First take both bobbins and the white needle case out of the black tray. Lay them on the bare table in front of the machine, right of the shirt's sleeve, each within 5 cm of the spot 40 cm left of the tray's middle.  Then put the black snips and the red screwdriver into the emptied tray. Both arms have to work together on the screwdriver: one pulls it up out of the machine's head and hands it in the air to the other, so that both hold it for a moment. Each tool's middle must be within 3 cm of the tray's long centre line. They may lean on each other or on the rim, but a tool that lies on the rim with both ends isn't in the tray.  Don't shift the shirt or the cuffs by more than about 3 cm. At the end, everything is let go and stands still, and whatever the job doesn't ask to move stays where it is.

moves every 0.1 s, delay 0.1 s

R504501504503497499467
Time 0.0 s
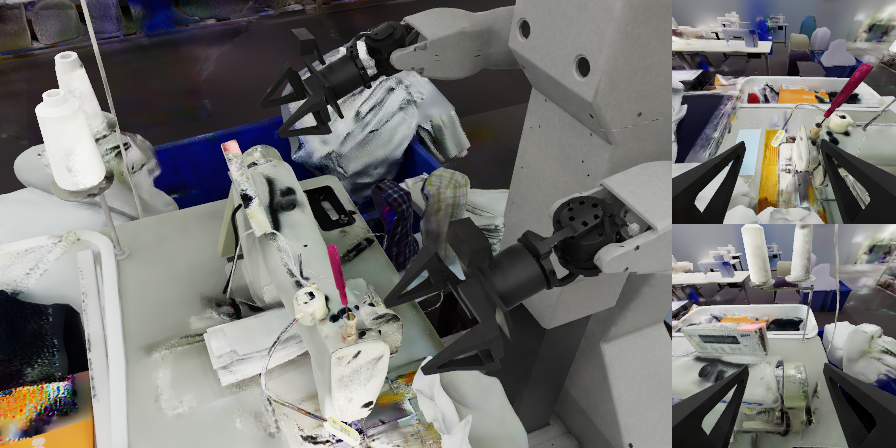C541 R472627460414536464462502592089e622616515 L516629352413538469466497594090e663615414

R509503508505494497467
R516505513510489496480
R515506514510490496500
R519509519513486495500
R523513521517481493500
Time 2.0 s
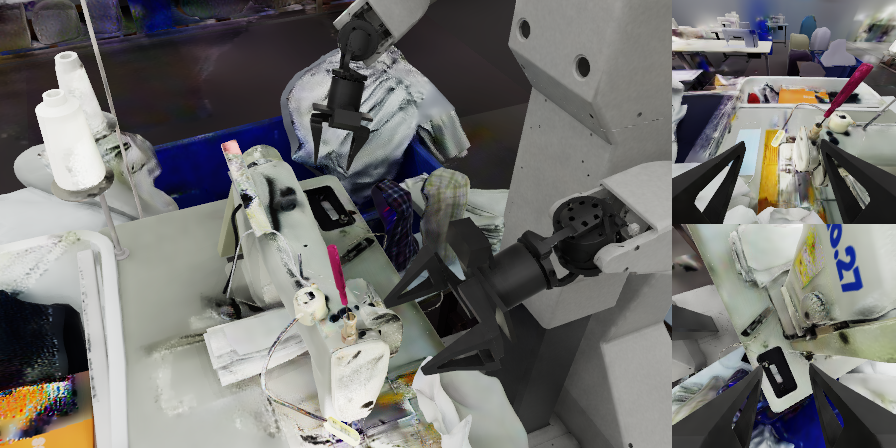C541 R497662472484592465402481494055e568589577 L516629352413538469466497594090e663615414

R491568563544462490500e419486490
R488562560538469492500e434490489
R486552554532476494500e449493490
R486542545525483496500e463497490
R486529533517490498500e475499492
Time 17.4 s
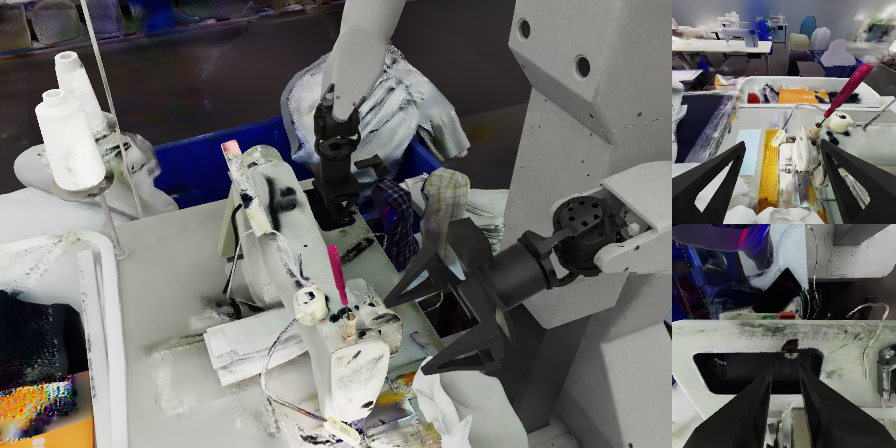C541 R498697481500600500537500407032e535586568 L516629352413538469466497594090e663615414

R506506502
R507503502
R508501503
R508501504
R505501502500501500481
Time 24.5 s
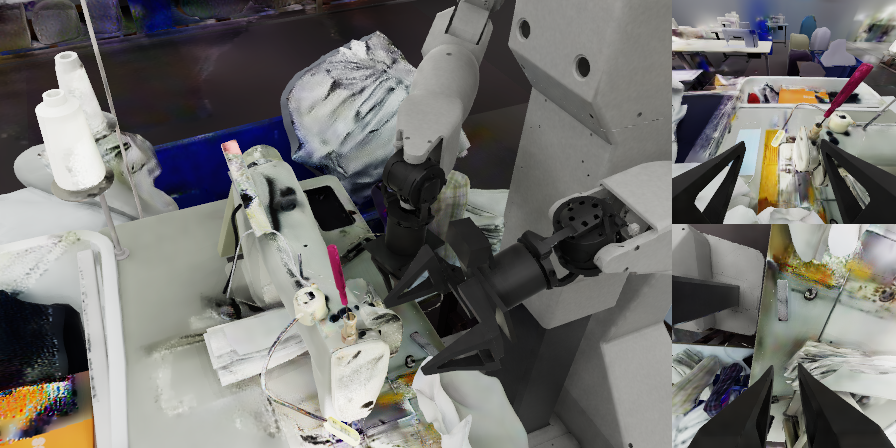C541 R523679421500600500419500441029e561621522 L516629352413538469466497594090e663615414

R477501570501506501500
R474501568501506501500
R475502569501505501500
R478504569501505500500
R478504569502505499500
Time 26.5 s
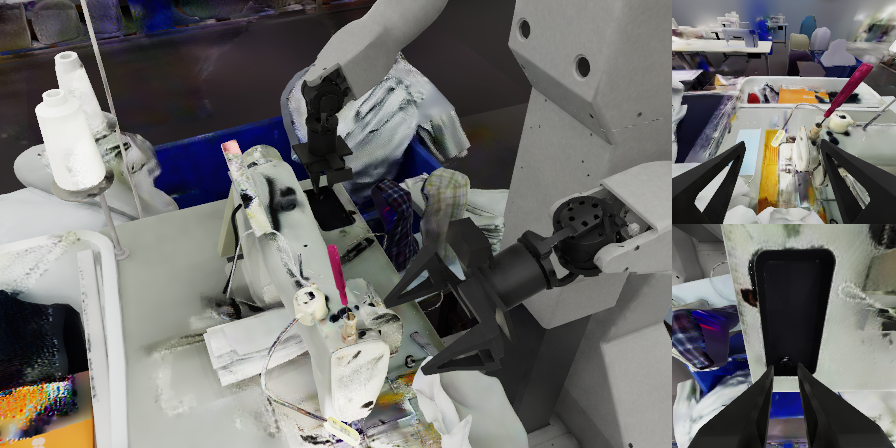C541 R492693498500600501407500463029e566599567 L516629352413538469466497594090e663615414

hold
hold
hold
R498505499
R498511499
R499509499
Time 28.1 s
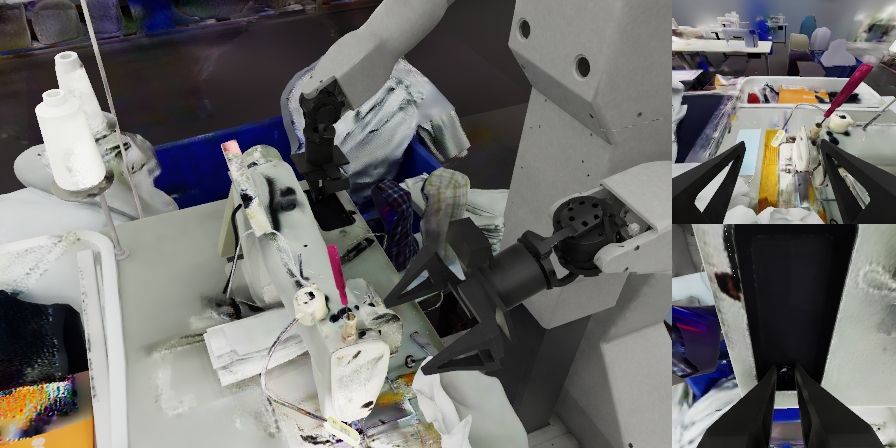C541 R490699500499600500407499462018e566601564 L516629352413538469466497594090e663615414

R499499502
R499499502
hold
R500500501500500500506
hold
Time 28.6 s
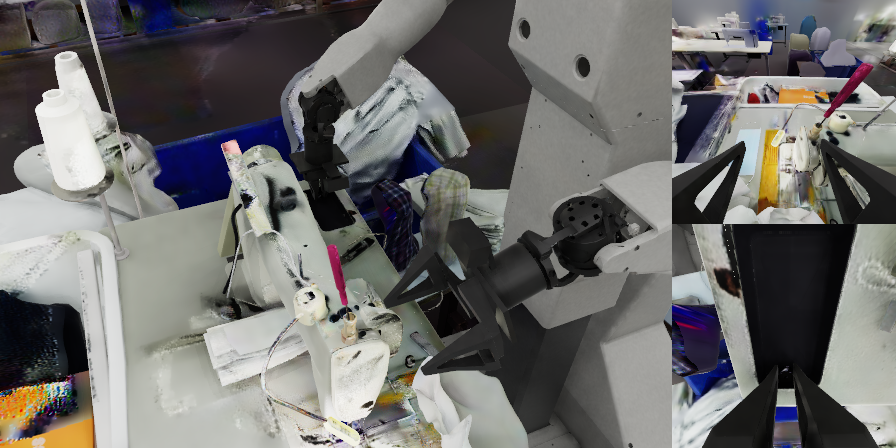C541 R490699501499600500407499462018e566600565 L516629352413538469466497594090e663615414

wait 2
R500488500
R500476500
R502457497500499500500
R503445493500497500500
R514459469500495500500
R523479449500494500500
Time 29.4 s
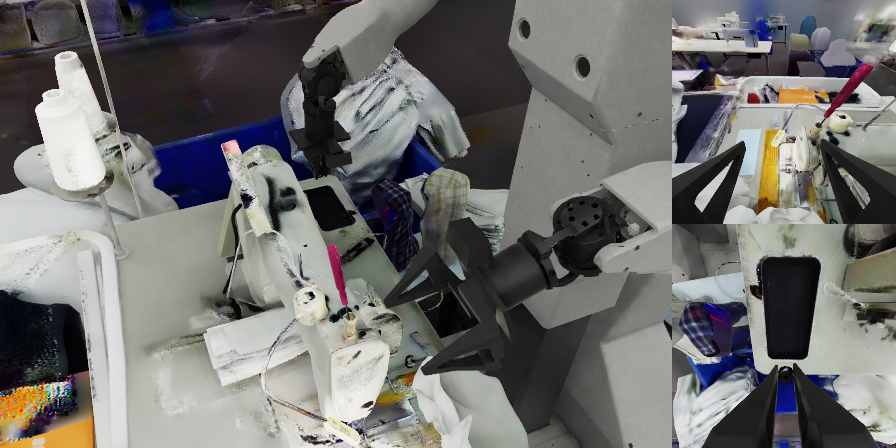C541 R491680498498600501409499459018e565597569 L516629352413538469466497594090e663615414

R531495433499494499500
R530497427498495499500
R524497431498495501500
R520495431498496501500
R521495432498496501500
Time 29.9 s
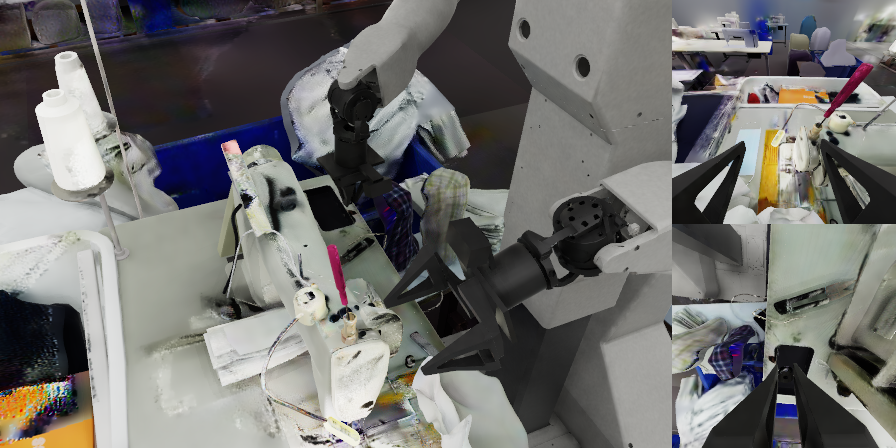C541 R506680470500600502413501451018e563605559 L516629352413538469466497594090e663615414

R522496430498495501500
R525497430499495500500
R524497430499496500500
R520496429498496500500
R520496429498496500500e491518445
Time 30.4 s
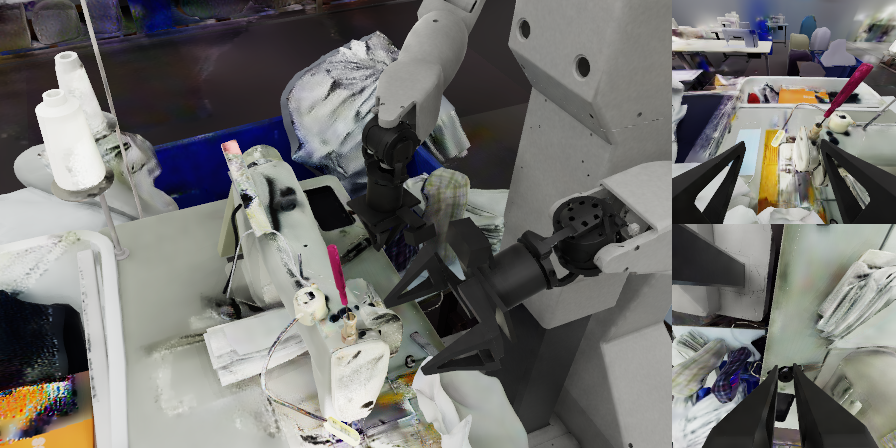C541 R519680439500600501418500443018e561616538 L516629352413538469466497594090e663615414

R515496428499497500500
R510495426499498501500
R501500429
R497505433
R498518458
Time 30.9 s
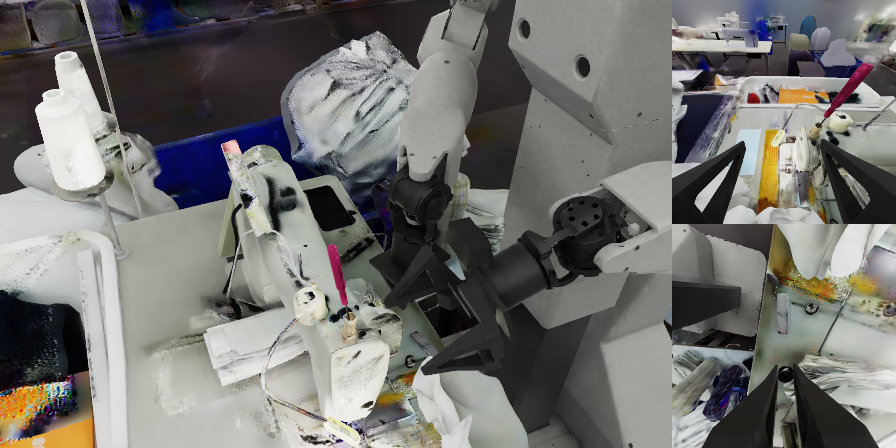C541 R525681407500600501420500440018e558623512 L516629352413538469466497594090e663615414

R499525478
R503526496e514503488
R505524502e515503493
R504515499
R503509495
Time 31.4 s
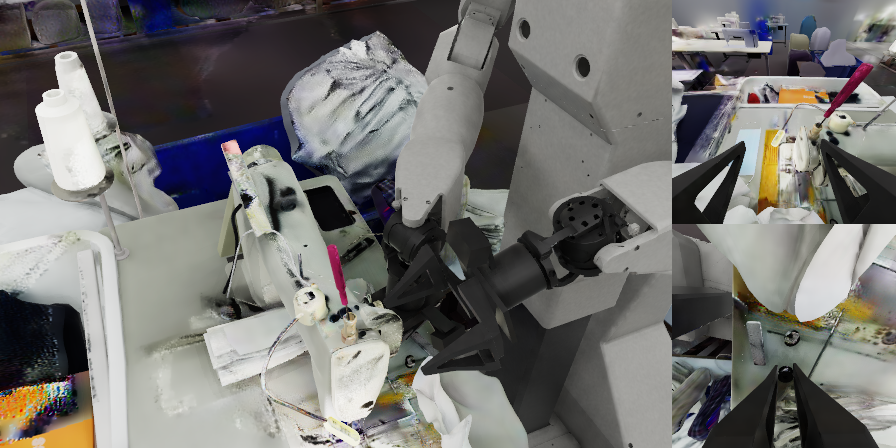C541 R523692401499600501420500441018e561624501 L516629352413538469466497594090e663615414

R502505495
R501504496
R502502497
R501500497
R501499496
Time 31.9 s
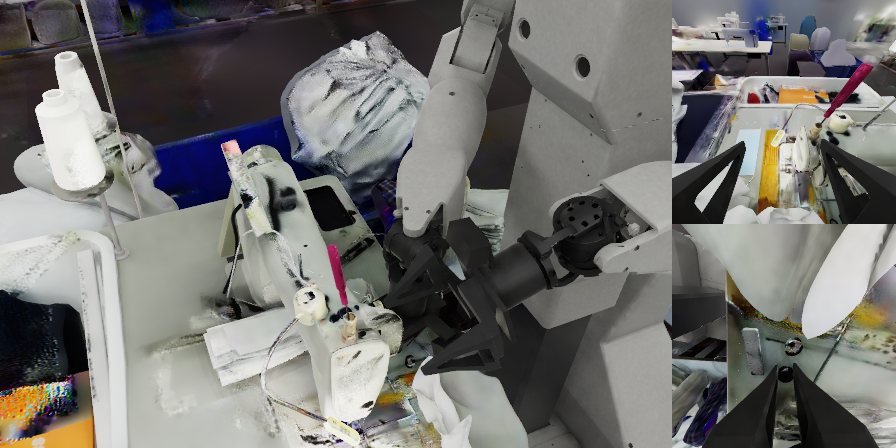C541 R524695400498600501420499440018e562625500 L516629352413538469466497594090e663615414

R502499496
R502499497
R501499497
hold
hold
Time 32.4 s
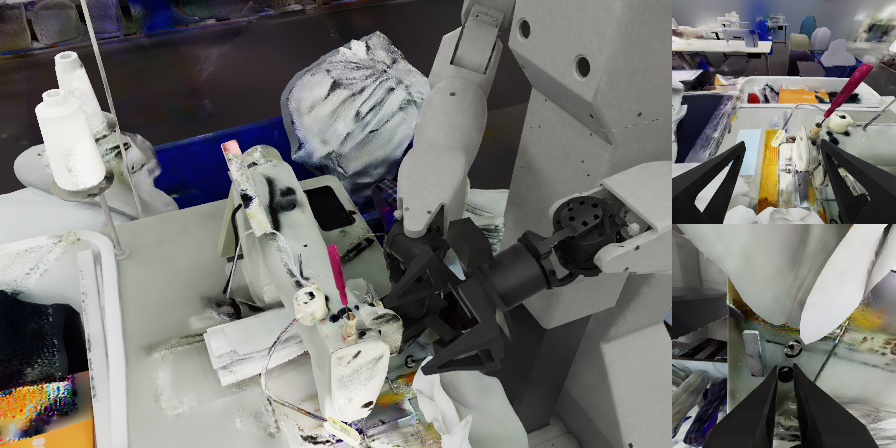C541 R524695399499600500420499440018e563625500 L516629352413538469466497594090e663615414

hold
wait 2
R500500500500500500514
R500500500500500500508
hold
hold
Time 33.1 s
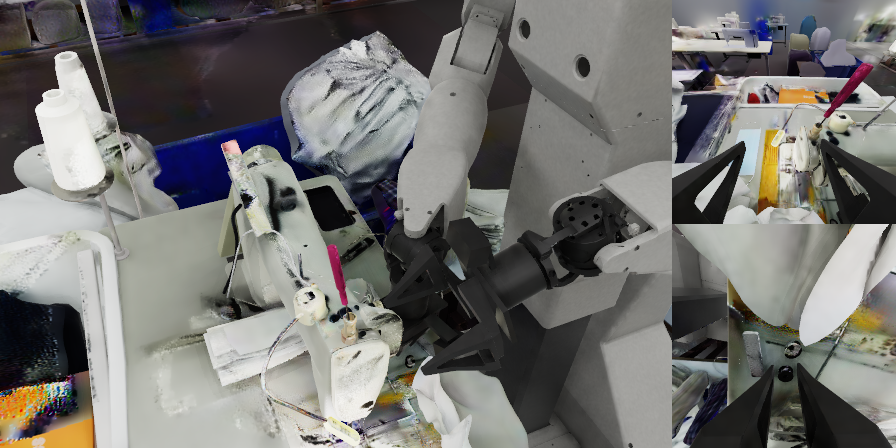C541 R524695399499600500420499440027e562625500 L516629352413538469466497594090e663615414

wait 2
R500488500
R500475500
R499461513497508500508 L498494504499503498460
R496455526493516501508 L496487508497506496460
R495474553493519501505 L492476513495510494469e502503466
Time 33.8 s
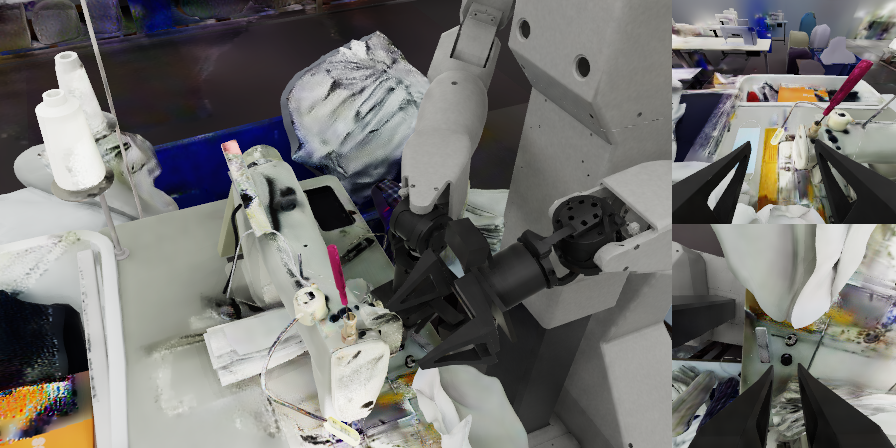C541 R523679400498600493414495449033e565624505 L516629354413541472469498595056e663616410

R501498572495517500500e553496559 L490469514493513493489e498505456
R502510569494522499500e572496545 L489467515493514492500
R503508558490528499500e587494527 L489467513493513493500
R498502551485534500500e598492511 L489468515493514493500
R495502553483540500500e609488497 L489469514492514492500
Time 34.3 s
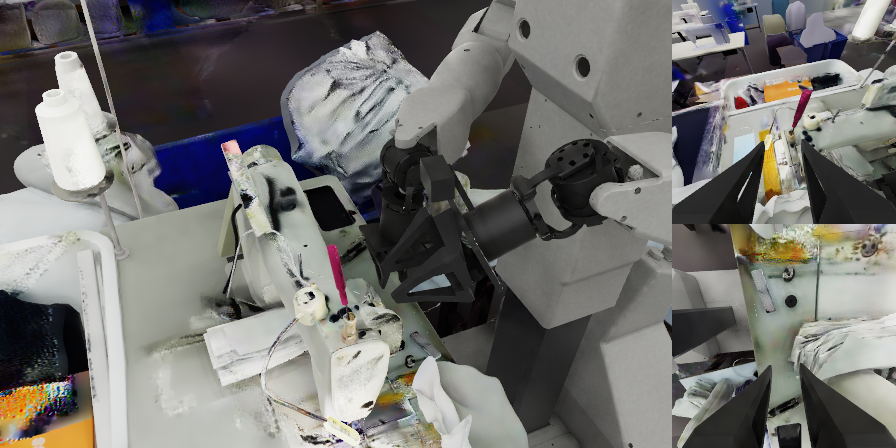C541 R521679421495599484404491474033e583623519 L512615363415552488492510599043e660617390

R488503560482545500500e615483483 L490475509493512493500
R488505566481549499500e618478469 L489480506494510495500
R487507570480552499500e615474457 L491489503496506499500
R492507560485543499500e592477461 L495498503497505495500e494463394
R492508563485544499500e583475456 L494499500496504494500e487457393
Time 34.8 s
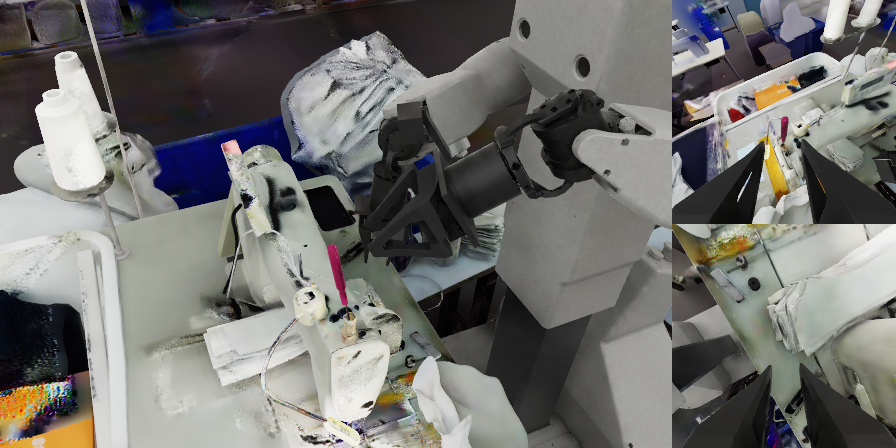C541 R513678435483594469402489519033e610620513 L508607368417556497507516598043e654614365

R494508558485542498500e569476455 L494501498496504494500e484460406
R494506551485540499500e554478456 L493502496495505494500e482463419
R496505538487532499500e537483466 L494505495495504495500e484467434
R498505526490523499500e523489478 L494505493496503496500e486473449
R501510511496510499500 L496502493497502498500e490480465
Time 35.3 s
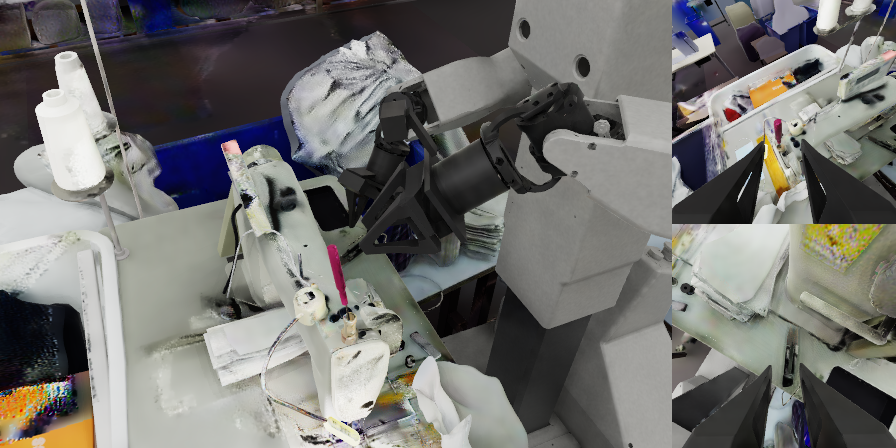C541 R509681454467587464424497565033e630613501 L506609369420560499513518598043e651606343

R500513501 L497498494
R498513501e493504516 L499498497
R499511500e492504521 Le497489485
R500509504 Le496485480
R499507506
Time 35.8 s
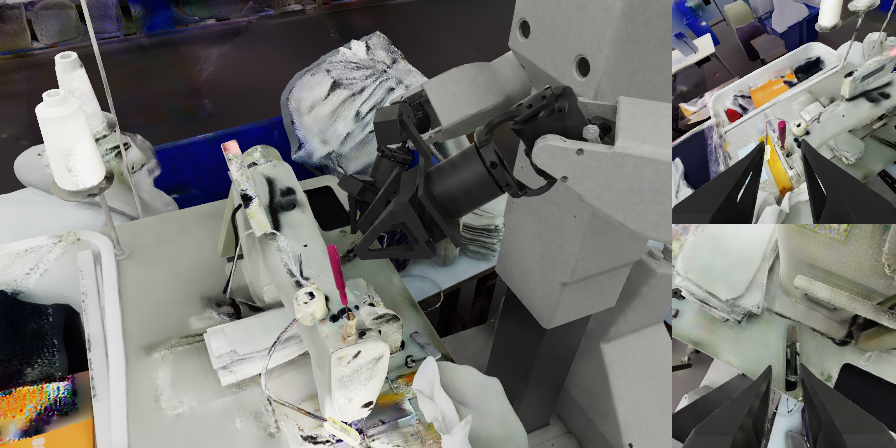C541 R509686455465586463427500568033e630613502 L506611369422563501516518597043e648600333

R499503501 L497495495
Re497501508 L499500502e497495493
Re497501508 L501502503e498494492
hold
R499500503 L500499497
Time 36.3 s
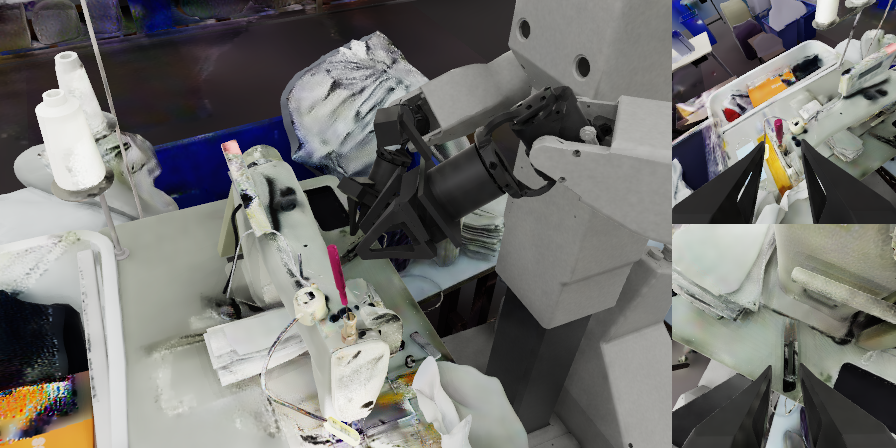C541 R509687454465586463427500568033e629613505 L505609367421562500515520597043e648597330

R499500503
hold
hold
hold
hold
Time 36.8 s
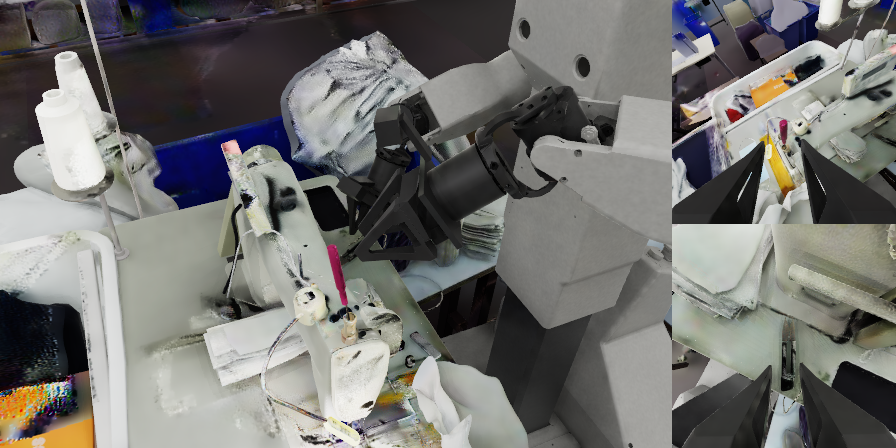C541 R509687455465586464427499568033e629613505 L505609367421561499514520597043e647597329

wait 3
R500506501500502500500 L492505500500500500487
R499510502500504500500 L486508500500500500487
R498510502500505500500 L485508498500500500493e484496490
R500508496498503499500e497501505 L487505499e485492486
R499506496e494502513 L490504497
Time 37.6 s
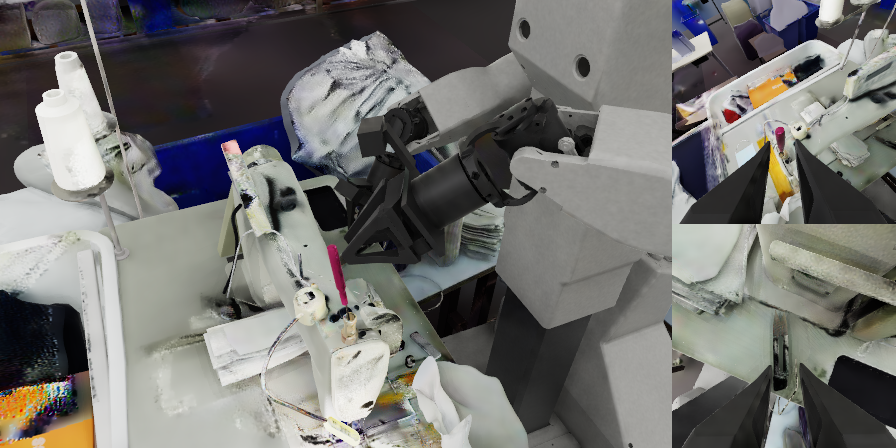C541 R508690457463587466431499572033e629614503 L501613368421562500515519597030e644597328

R500506500 L490502494
R498505505 L493503497e491492489
R500505501 L495504501e491490487
R500505499e496501509 L494502498
R500506499e496501511 L492501494
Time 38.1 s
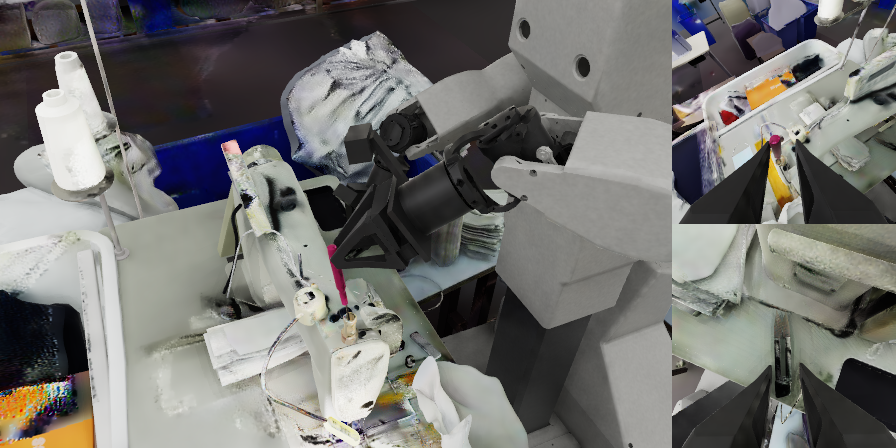C541 R508693457464586465431500573033e627614507 L498615367421562499515520597030e639593323

R500505500 L493503498
R499503501501500501479 L497503502500500500478e493494493
R500501499500500501479 L499501502500500500478e495493492
R500500499500500500489 L499498498500500500489
R501501499500500500494 L499499499
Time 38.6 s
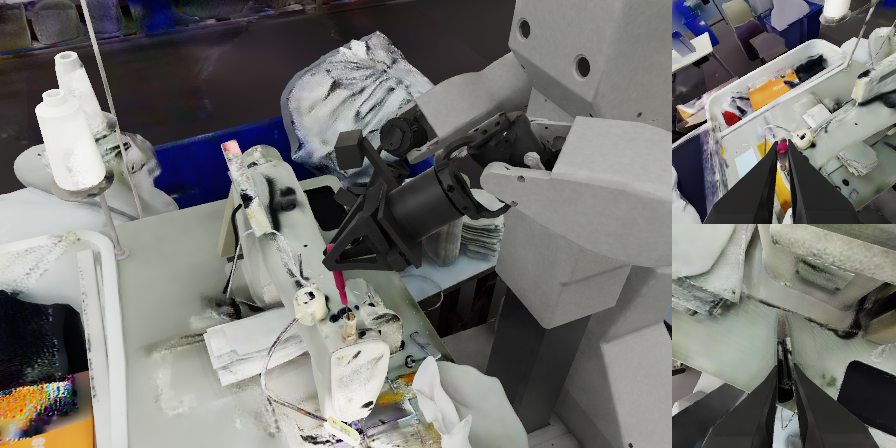C541 R508694456464586465430499572018e626615509 L496615367421561499514520597012e637592321

R501500499500500500494
R500500499500500500495
R500500500500500500505 L500500500500500500504
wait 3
R500490500 L498491502
R500480500500498500500 L496483504
R499471505500487500500 L495476506
R499470511500476500500 L493471508e482491489
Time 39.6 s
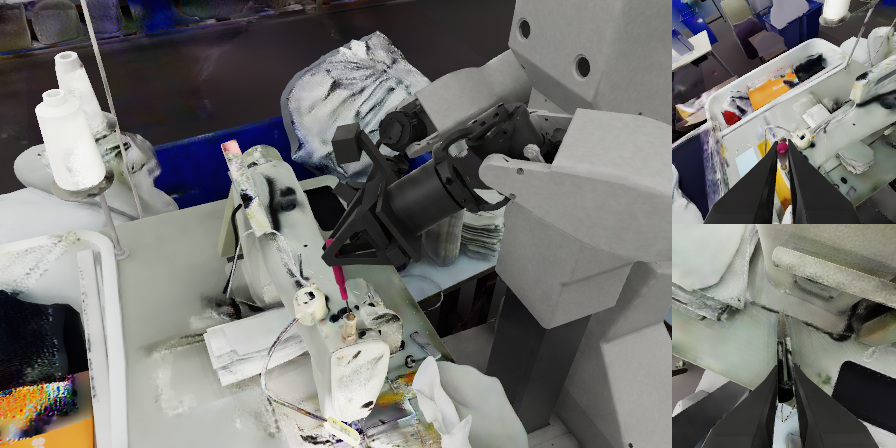C541 R508688454465586462427501569018e624614514 L495611367422562499514520597012e635590319

R495481531501468501500e458495586 L499471512502503503500e488480480
R488489547502464502500e447490595 L504471515504507504500
R486493547501462501500e440488590 L519479519509514508500
R485495542502467501500e444488577 L518494515508511506500
R481496543502466501500e438486573 L529505518509514505500e532462479
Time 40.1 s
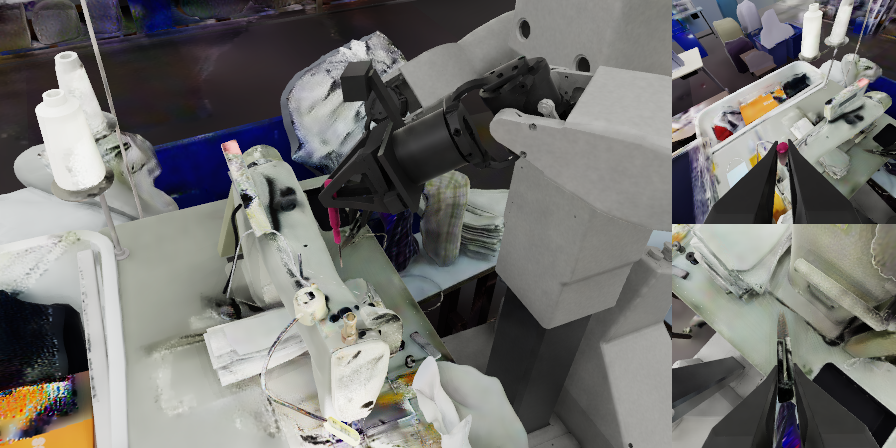C541 R507684464480586453408500540018e612612536 L498599376417554516525511596012e636582313

R482497538502471500500e445486559 L522505513507510504500e522471485
R478498539502469500500e440485555 L528506521511515507500e526470487
R480497532501476501500e451487541 L519505514507510505500
R476498533501474501500e447486538 L525510520509513505500
R482498523501482501500 L516507514507509504500
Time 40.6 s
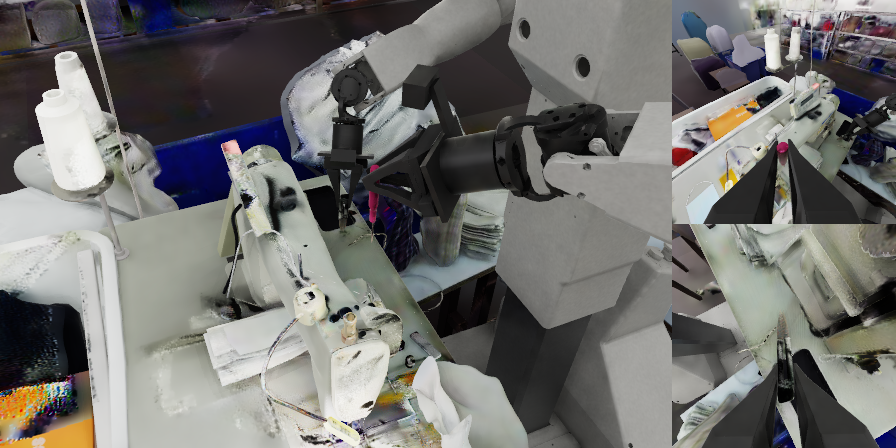C541 R500683477499586449400500501018e593608555 L508601387419540542546499589012e646573309

R479499525502481501500 L516516523509511506500
R478499526500475500500 L520530536511515506500
R480508528501475499500 L517541546512514506500
R476504522502489502500 L507531529507507502500
R481506514501491502500 L501529530506505503500
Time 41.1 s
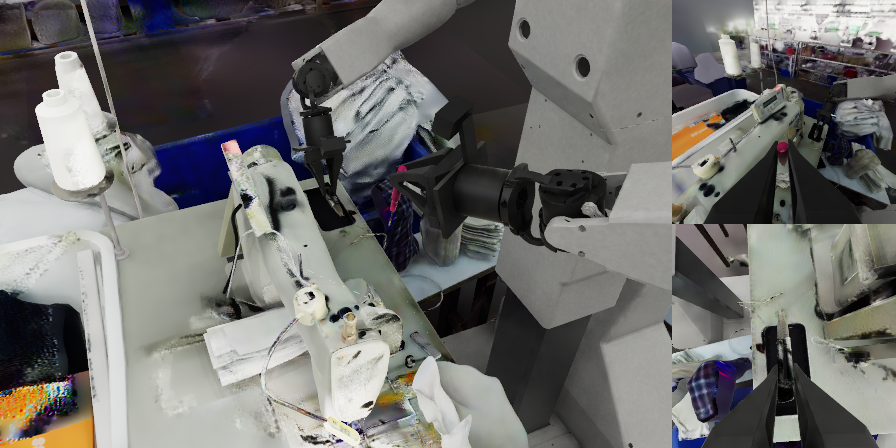C541 R490685489514587453405499469018e575604563 L517615403427525563563490577012e649578314

R496506504499492499500 L500516520503504504500
R501517504500496498500 L499529527505505503500e496532526
R499522503 L500538537507508504500e493540534
R498521501 L499542537507507504500
R500517497 L500538535506506502500
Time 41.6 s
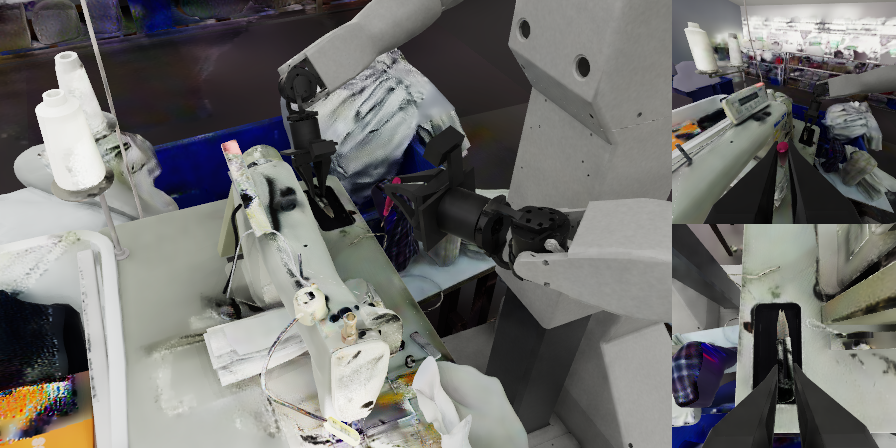C541 R489693492519587454407500463018e570604561 L517629416433514572572489569012e646592324

R501512497 L498523523504504502500
R499509498 L497514514503503502500
R499507499 L497510509502502502500
R499506499 L498509507
R500503498 L500507507
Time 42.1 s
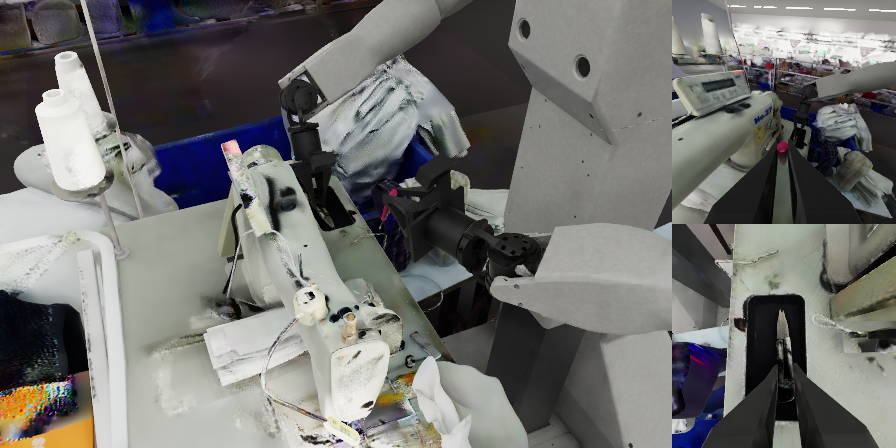C541 R490698491519587454407500463018e569606559 L517637423436509576575487565012e644600332

R500501498 L501504507501502501500
L500502503
L500502501
hold
hold
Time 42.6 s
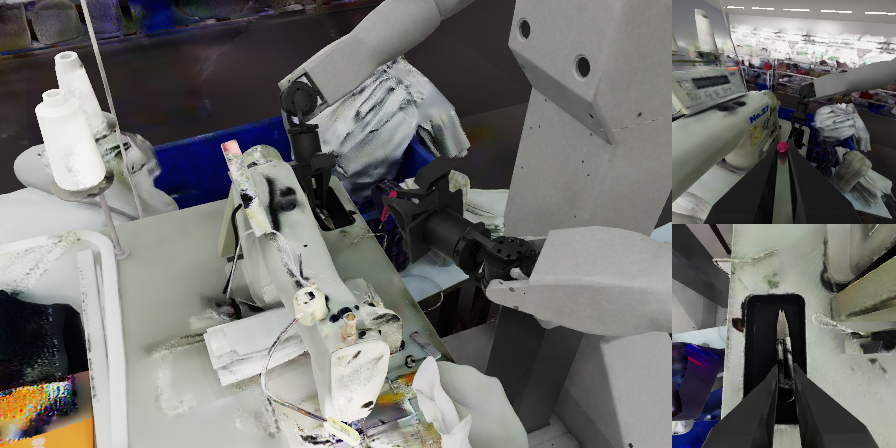C541 R490698491519587454407500463018e569606559 L517638425437508577576487563012e643601333

hold
R500500500500500500514
R500500500500500500510
R500500500500500500506
hold
hold
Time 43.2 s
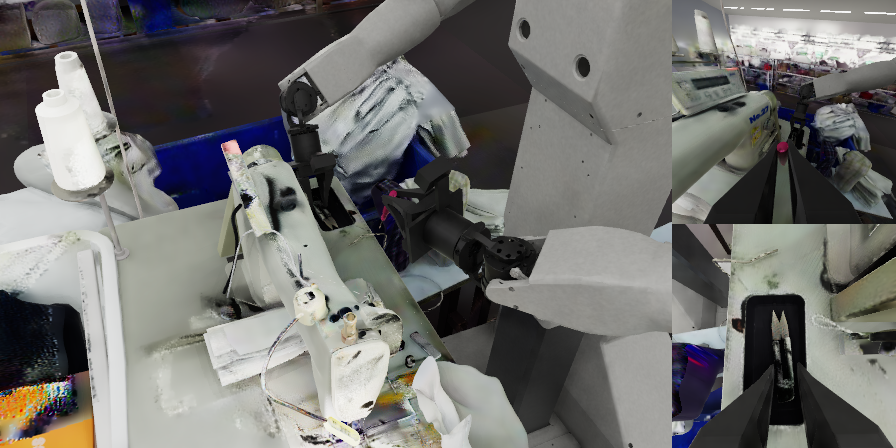C541 R489698491519587454407500463028e569606559 L517638425437508577576487563012e643601333

hold
R500489500
R500479500
R503459496493501499500
R504446497486502497500
R514449485480503495509
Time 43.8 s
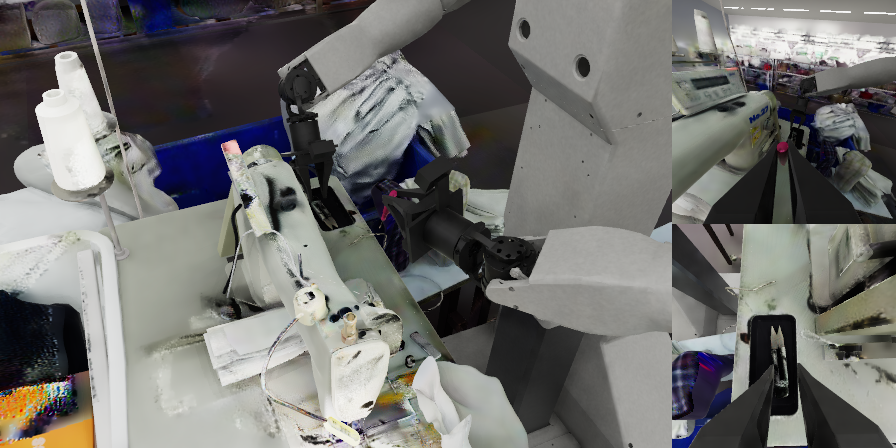C541 R489683487518581444406497465028e573605560 L517638425437508577576487563012e643601333

R525458470477503494509
R533464456476503494505
R537467450477502493500
R533466451477503494500
R529463453477503495500
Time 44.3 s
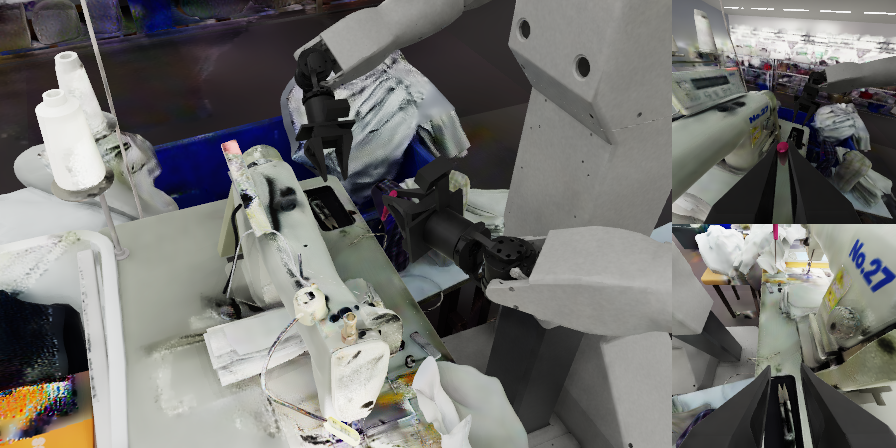C541 R501664468521551416404493472035e584606559 L517638425437508577576487563012e643601333

R527462454476503495500e527510481
R527463453475504494500
R522470456479504495500
R520476457483503496500
R513483465487502497500
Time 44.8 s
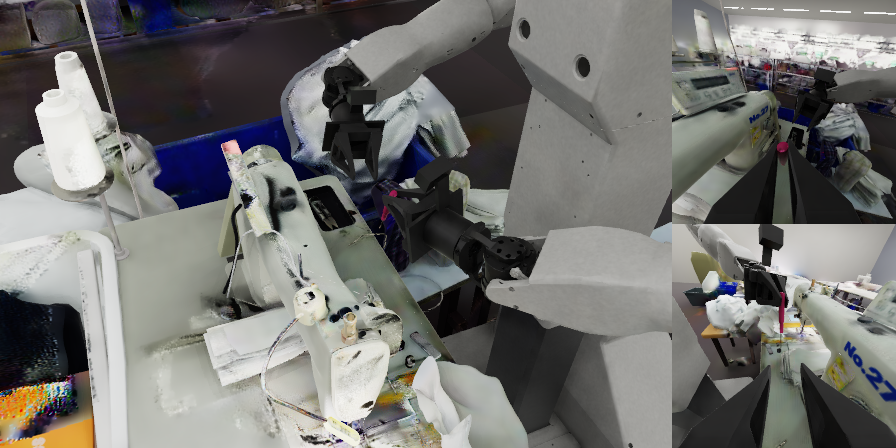C541 R513647446518515403402492480035e595611549 L517638425437508577576487563012e643601333

R506487472489502498500
R502493479493501498500
R499496483496501499500
R499498488
R500499491
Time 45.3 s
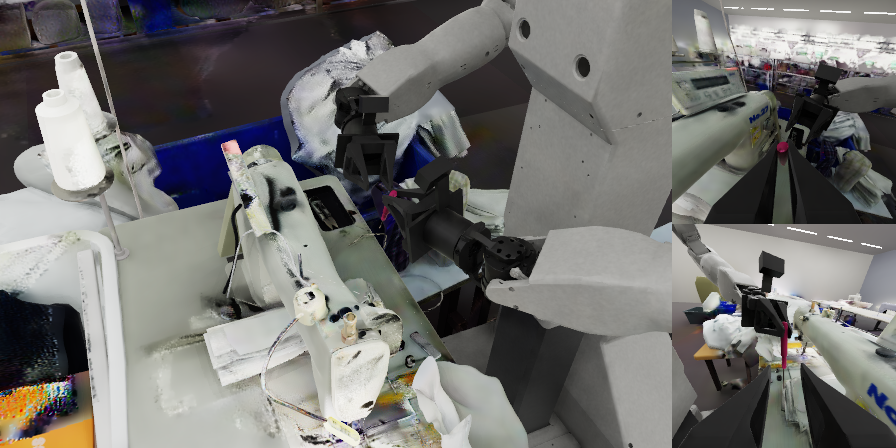C541 R515643436517503401402491483035e598615541 L517638425437508577576487563012e643601333

R501500493
R501501495
R500500497
hold
hold
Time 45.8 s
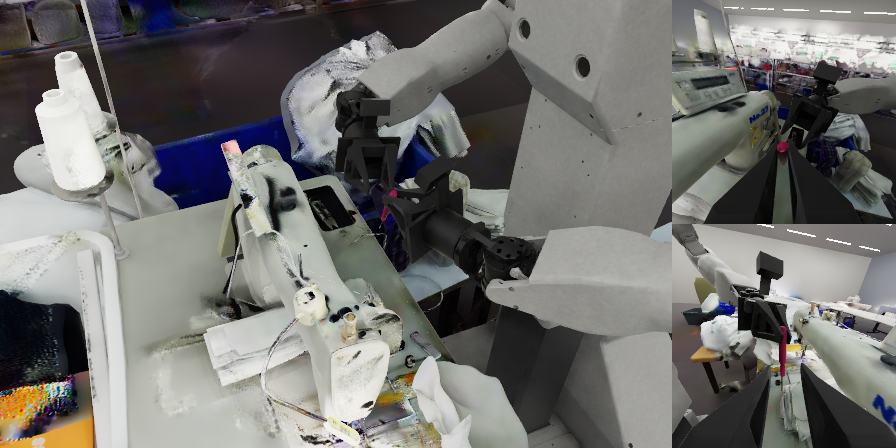C541 R515643433517503401402491483035e598616539 L517638425437508577576487563012e643601333

hold
R502501493500500499493
R505501487501500499493
R505500486
R504499489
R502499491
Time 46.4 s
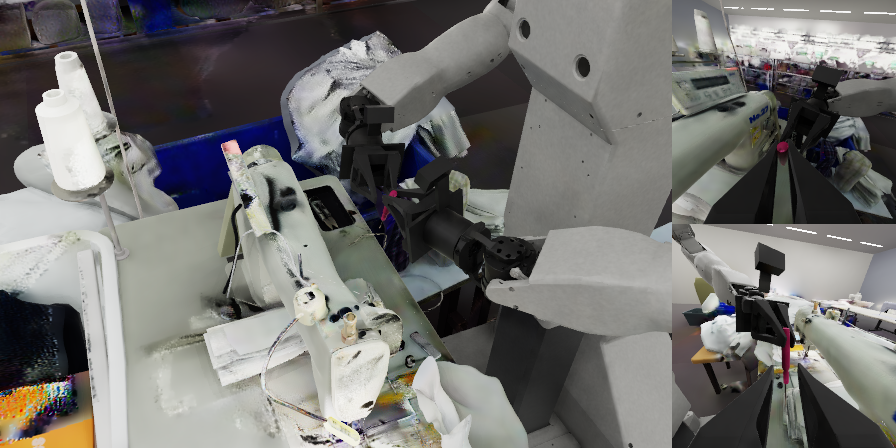C541 R517644429517504402402493482028e598617537 L517638425437508577576487563012e643601333

R501499491
R500499494
R501499494
R501500494
R501500493
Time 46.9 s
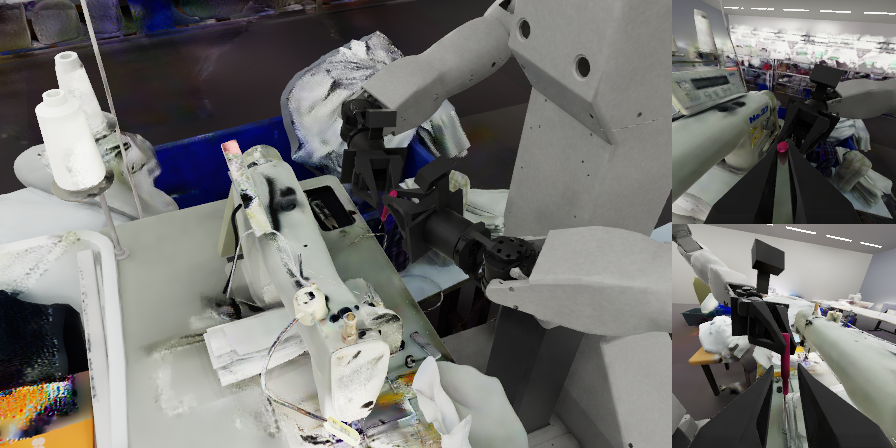C541 R517644426517504402402492483028e598617535 L517638425437508577576487563012e643601333

R501500494
R500499497500500499479
R500500499500500499479
R500500500500500500491
hold
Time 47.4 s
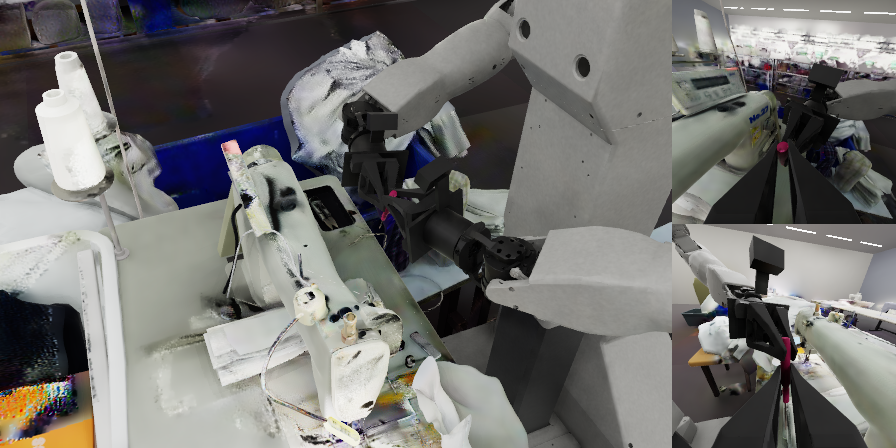C541 R518644424517504402402493483011e598618534 L517638425437508577576487563012e643601333

hold
hold
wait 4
L500500500500500500529
L500500500500500500529
L500500500500500500520
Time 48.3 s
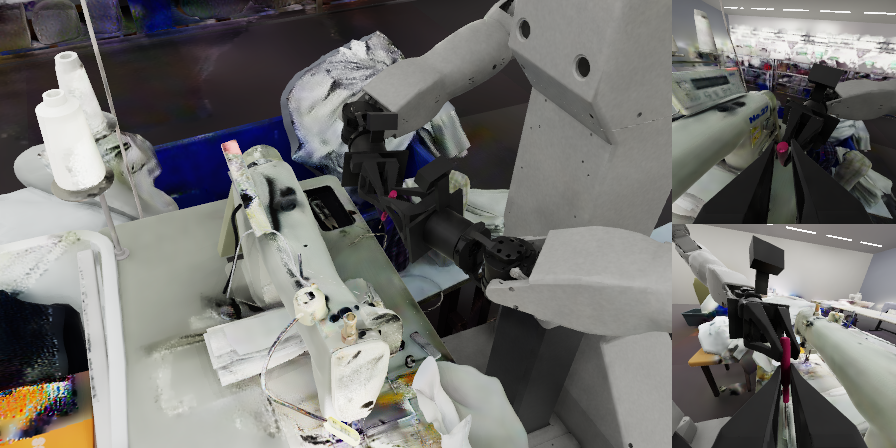C541 R518644424517504402402493483011e598618534 L517638425437508577576487563037e643601333

hold
hold
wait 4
R497500512 L506498491
R495501524 L512497483
R491511540510499502500 L517494471
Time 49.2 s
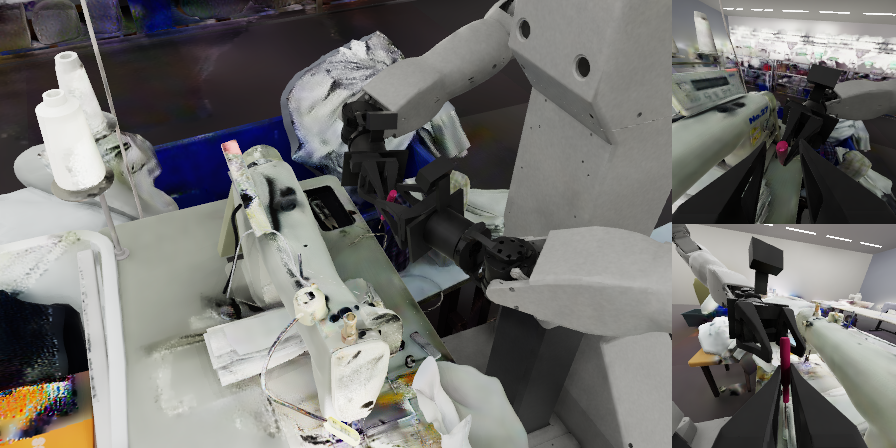C541 R517643426517503401402493483011e597616537 L518637423438507578577488563040e644599331

R489523552521497504500 L519491464
R488531556528495506500 L517489466
R486533555530495507500 L514489471
R486534553532495507500 L511492478
R485533552532496507500 L509493484
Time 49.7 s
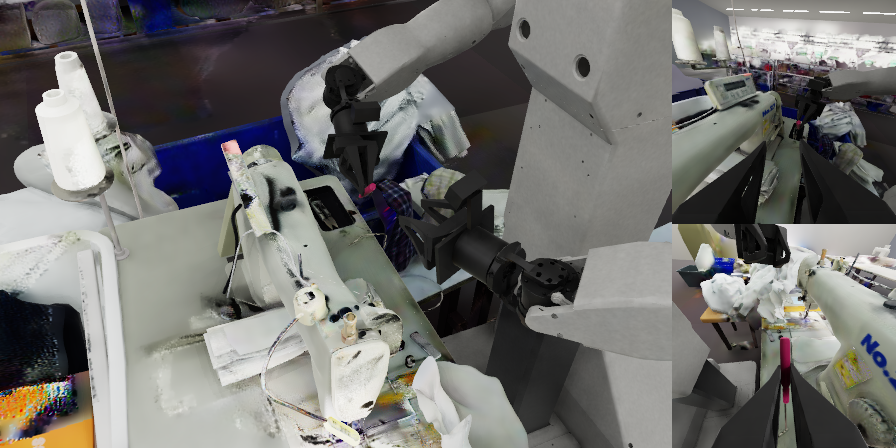C541 R509658452519548414404493475011e590609553 L525632408437508577577488563040e650589322

R483532552531496507500 L506495489e508491495
R484533552531495507500 L505496491e507493497
R484532551531495507500 L504497494
R482531551531496507500 L505498496
R485534542525497506500 L503498497
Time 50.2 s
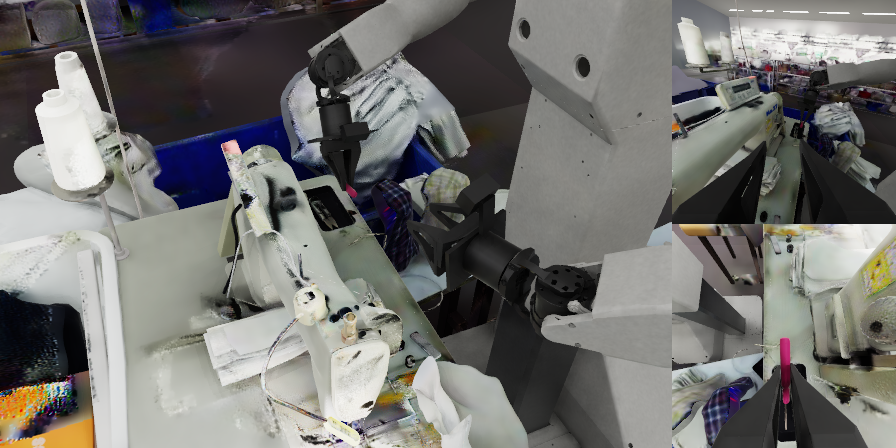C541 R502675476514587453406497465011e579602565 L527631405437508577577488563040e652585320

R488539534519497504500e479495504 L502499498
R493538519510499501500e487502496
R496535508503500500500
R496526503
R498521500
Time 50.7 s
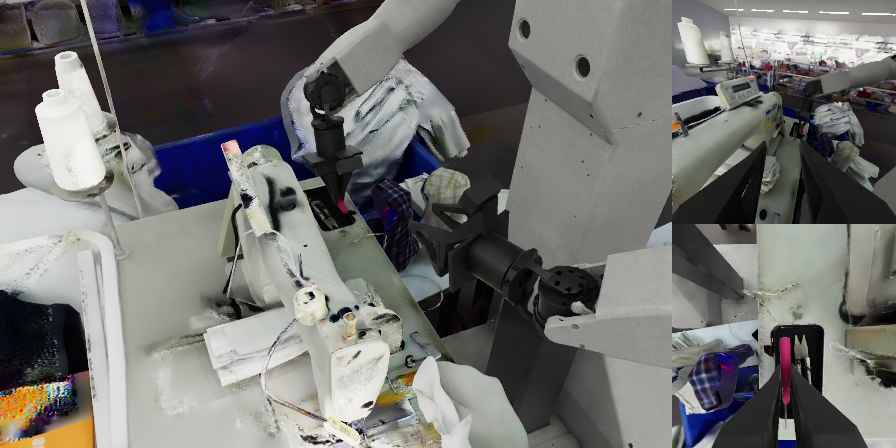C541 R499691486513594469407500463011e572601565 L527630404437508578577488563040e653585319

R501515499
R501511498
R500508500
R499507500
R499504500
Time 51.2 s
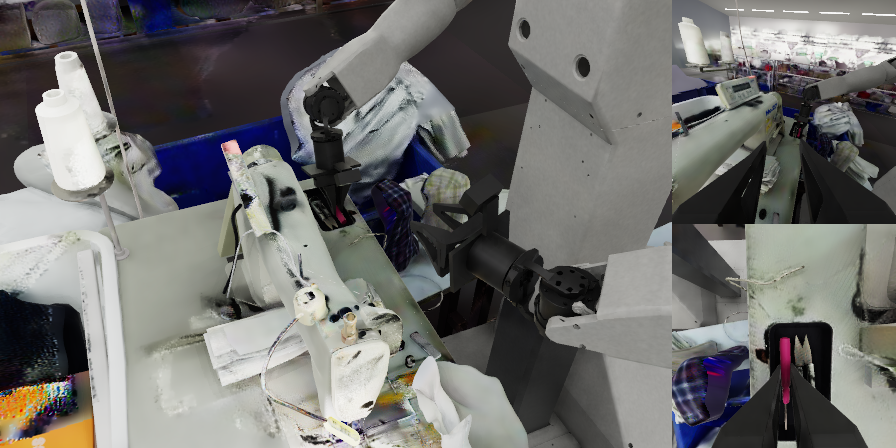C541 R499698486512594469407500463011e572604562 L527630404437508578577488563040e653584319

hold
hold
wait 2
R500500500500500500507
R500500500500500500507
R500500500500500500505
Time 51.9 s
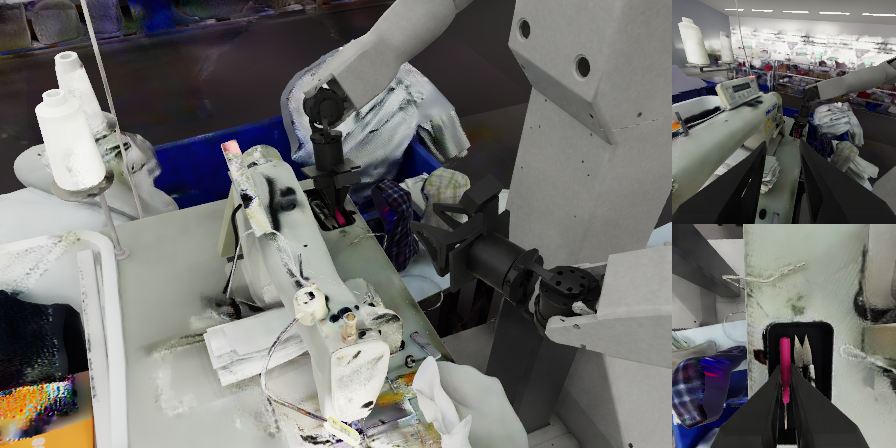C541 R499698486512594469407500463016e572604562 L527630404437508578577488563040e653584319

hold
hold
hold
R501491500
R501481500
R502471502500500500529
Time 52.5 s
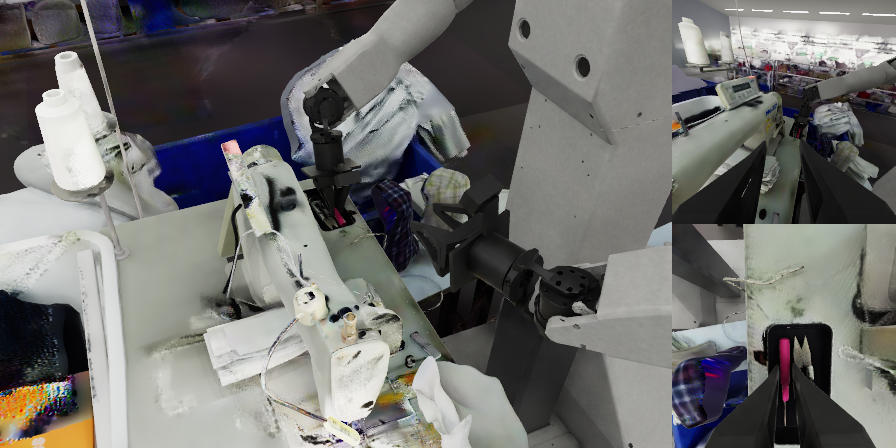C541 R499696485512594468407500463016e572603563 L527630404437508578577488563040e653584319

R502467508501500500529
R504470510501499499517
R506475509
R505481507
R505485506
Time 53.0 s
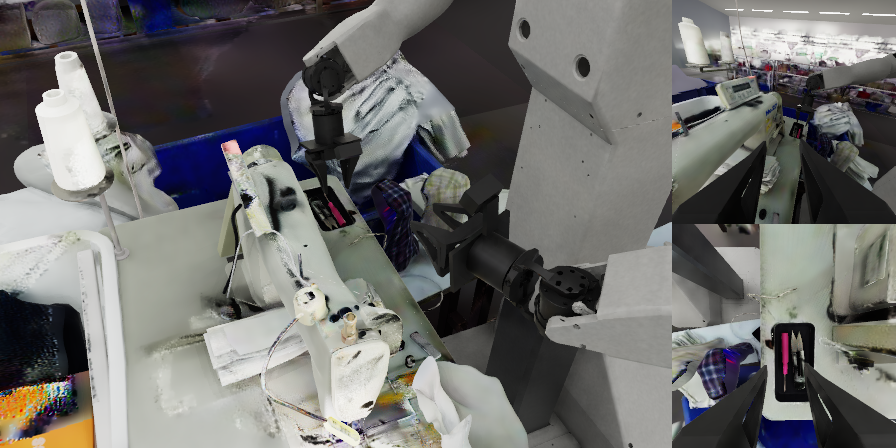C541 R499681487512594468407499462044e573598569 L527630404437508578577488563040e653584319

R504489505
R504491504
R503494504
R503495503
R502497503
